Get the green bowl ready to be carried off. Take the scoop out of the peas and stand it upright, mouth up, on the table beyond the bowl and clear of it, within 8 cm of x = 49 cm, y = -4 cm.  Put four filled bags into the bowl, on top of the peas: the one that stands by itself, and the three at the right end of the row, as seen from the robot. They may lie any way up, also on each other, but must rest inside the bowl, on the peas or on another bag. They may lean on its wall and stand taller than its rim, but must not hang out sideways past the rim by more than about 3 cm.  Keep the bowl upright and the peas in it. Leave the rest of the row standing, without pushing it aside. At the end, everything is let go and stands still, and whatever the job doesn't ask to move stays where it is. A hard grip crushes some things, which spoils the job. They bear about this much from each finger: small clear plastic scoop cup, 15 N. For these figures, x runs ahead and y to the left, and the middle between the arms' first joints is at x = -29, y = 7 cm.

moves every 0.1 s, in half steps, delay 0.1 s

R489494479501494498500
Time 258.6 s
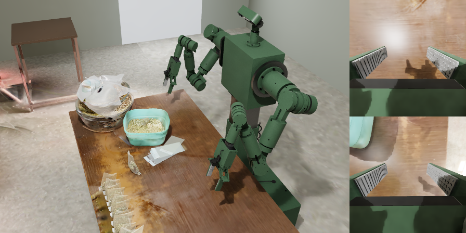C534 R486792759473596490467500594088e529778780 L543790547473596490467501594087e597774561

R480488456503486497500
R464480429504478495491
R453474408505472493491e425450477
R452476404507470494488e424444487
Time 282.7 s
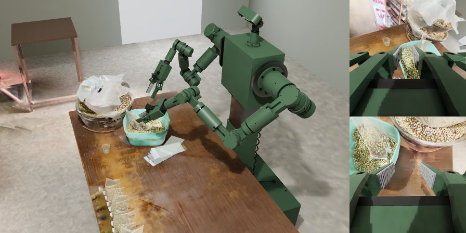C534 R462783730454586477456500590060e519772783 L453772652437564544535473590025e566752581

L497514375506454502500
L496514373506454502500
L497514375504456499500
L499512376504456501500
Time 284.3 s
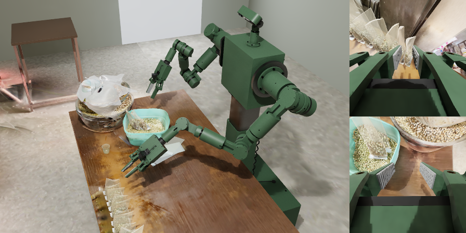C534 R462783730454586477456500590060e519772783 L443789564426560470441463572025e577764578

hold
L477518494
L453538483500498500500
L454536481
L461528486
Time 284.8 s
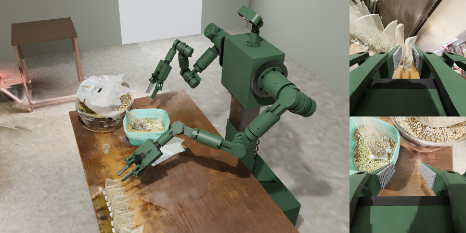C534 R462783730454586477456500590060e519772783 L436794562426560470441463572025e574761578

L479514492500500500474
L495500496500500500474
L498500499500500500484
hold
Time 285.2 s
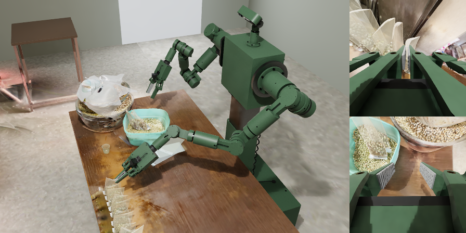C534 R462783730454586477456500590060e519772783 L432797560426560470441463571004e571758578

hold
hold
L500478506
L500456511
L503432527500506500496
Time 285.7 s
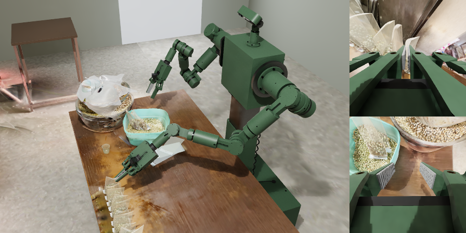C534 R462783730454586477456500590060e519772783 L433794561426560469441463571004e571758578

L509418539500510500496
L529432566499526504496
L546452589497540503496
L557466600497546501496
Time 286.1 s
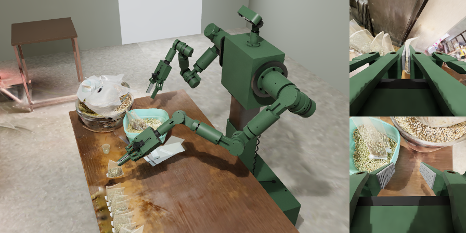C534 R462783730454586477456500590060e519772783 L437778573421559481453463580004e572759577

L560468603496548501496
L562470604495550502496
L560468603497550503496
L561470601496548501496
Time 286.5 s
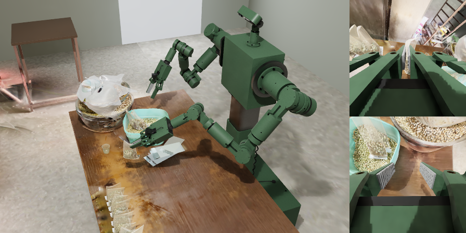C534 R462783730454586477456500590060e519772783 L451771597419558510487466593004e579765570

L560468603496548501496
L560466605497550503496
L556468604497548503496
L542474605496544501496
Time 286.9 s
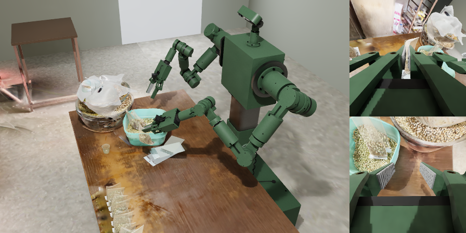C534 R462783730454586477456500590060e519772783 L464764621428557538524468592004e579762565

L531478607495544502496
L515484610497542503496
L502492611497538501496
L490498615497534501496e452460555
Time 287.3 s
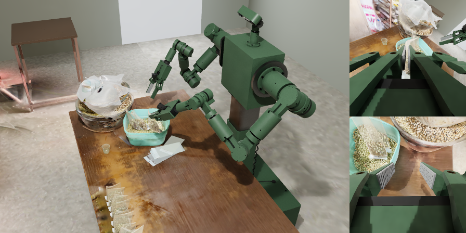C534 R462783730454586477456500590060e519772783 L470760645443558558553471580004e572755567

L481502616497534501496e452454568
L481518604497528501496
L480532589499522502496
L483560568500514500496
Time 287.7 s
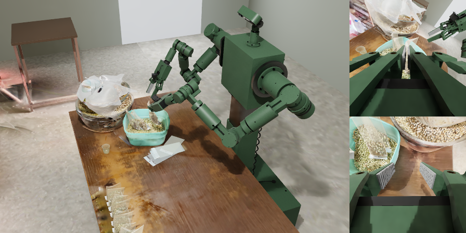C534 R462783730454586477456500590060e519772783 L466764669458559569571474566003e563747579

L486578550
L489580536
L491574524
L493550514
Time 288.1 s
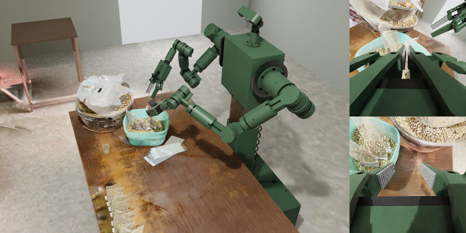C534 R462783730454586477456500590060e519772783 L463779679461559571573474563003e563747586

L494528504
L496514501500500500519
L500504500500500500519
L502502501500502500516
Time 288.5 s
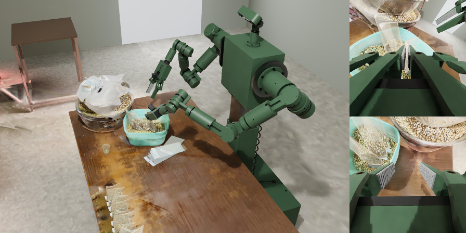C534 R462783730454586477456500590060e519772783 L461785680461559571573473563011e563748588

hold
hold
hold
hold
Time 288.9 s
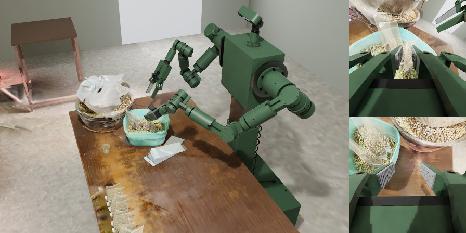C534 R462783730454586477456500590060e519772783 L461785680461559571574473562020e563748588

L507482488
L513466475
L514454450500494500506
L515446429500488500506
L503468399498470499506
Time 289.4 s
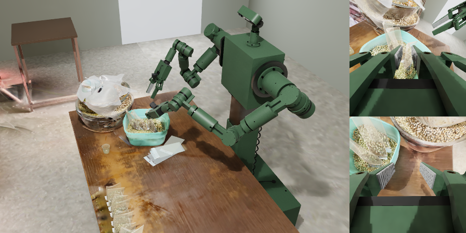C534 R462783730454586477456500590060e519772783 L464778674460559570572473564021e564749583

L489492379498456499500
L485504373498452499500
L482508368499448497500e548552492
L482508368501448498500e543546505
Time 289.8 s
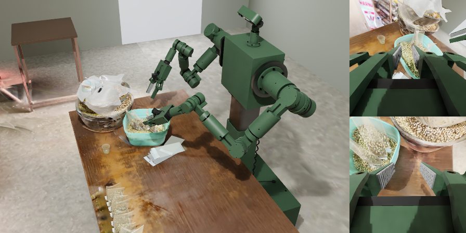C534 R462783730454586477456500590060e519772783 L462774645439560551545474585026e573760573

L484508370500448500500
L483508366498448499500
L484506370499450497500
L484506370499448497500
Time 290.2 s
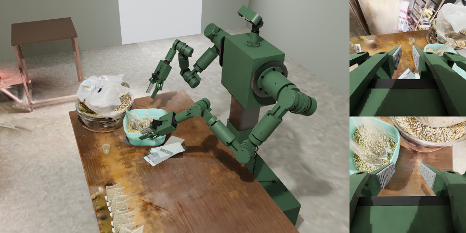C534 R462783730454586477456500590060e519772783 L458775615424561522507474596026e580767574

L484506370498448499500
L484506369498450499500
L484504369501448498500
L483504372501450498500
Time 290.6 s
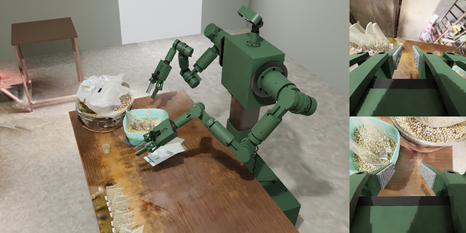C534 R462783730454586477456500590060e519772783 L454776585422562489468475591026e580767577

L480506374498450499500
L472524402498464499500
L465542434498480499500
L468548459499490497500
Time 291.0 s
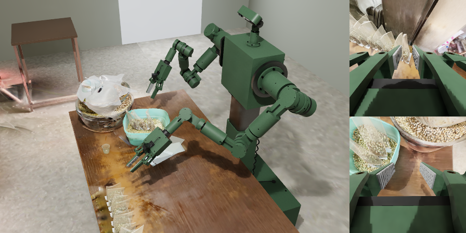C534 R462783730454586477456500590060e519772783 L449781561430562465441476577026e575762579

L471544481
L484524490
L499504497
hold
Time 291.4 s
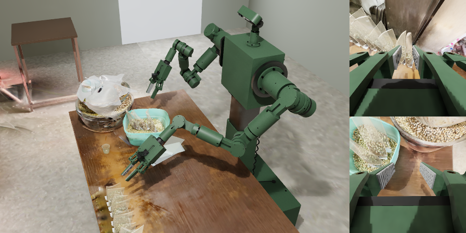C534 R462783730454586477456500590060e519772783 L444788557431563463438476575026e573760578

hold
L478522490
L456542480500498500500
L460538477
L465530479
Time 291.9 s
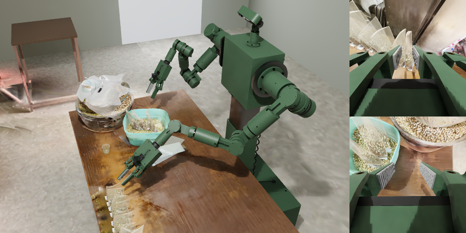C534 R462783730454586477456500590060e519772783 L439792555431563463438476575026e571758578

L481518489500500500474
L495504496500500500474
L500500500500500500484
hold
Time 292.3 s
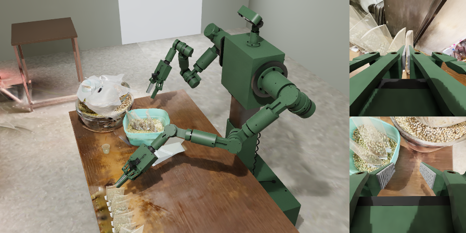C534 R462783730454586477456500590060e519772783 L435796552431563463438476575003e569754577

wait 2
L499478504
L498454510
L505430527499506502497
L513418541499510502497
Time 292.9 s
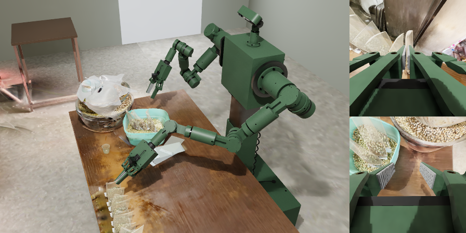C534 R462783730454586477456500590060e519772783 L435789554431563463438476575003e568754578

L533438567499524504497
L549456593496538505497
L563472602497542503497
L564474604497542503497
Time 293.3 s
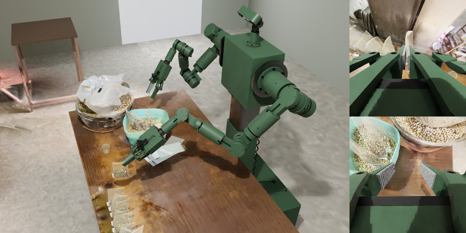C534 R462783730454586477456500590060e519772783 L443776571423560478457477587003e574761576

L563474606496542505497
L565474607496544505497
L566474605494544504497
L564474604494544504497
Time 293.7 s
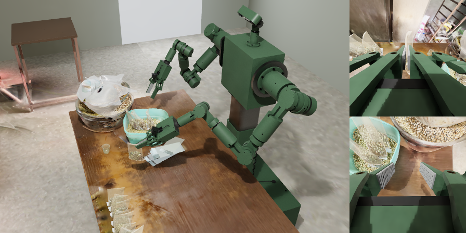C534 R462783730454586477456500590060e519772783 L456770592418557500485478596003e582768573

L566470605496544505497
L566472605496544505497
L561472607496544505497
L554476607497542503497
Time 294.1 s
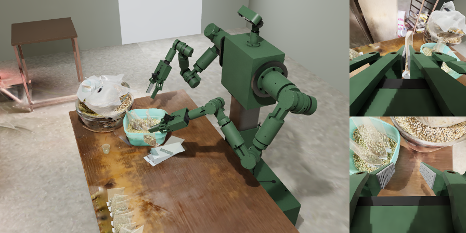C534 R462783730454586477456500590060e519772783 L472763619422554530524483596003e586770568

L539480608494540504497e481488510
L526484610494538504497e473486520
L509490614497536503497
L495494618499534504497
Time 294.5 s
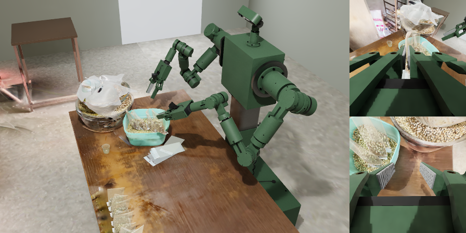C534 R462783730454586477456500590060e519772783 L480760644433554550552487584003e581766570

L483498617497532503497
L476504617496532505497
L481518599499526504497
L484536584497520501497e482488549
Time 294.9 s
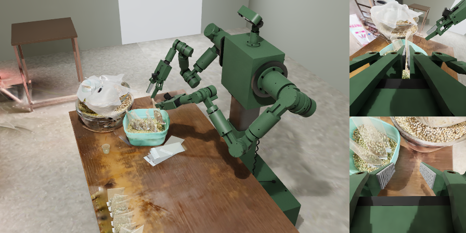C534 R462783730454586477456500590060e519772783 L476761669445553565572490569003e573760577

L494564557497512501497e508514543
L503586537500506500497
L505588521
L504580512
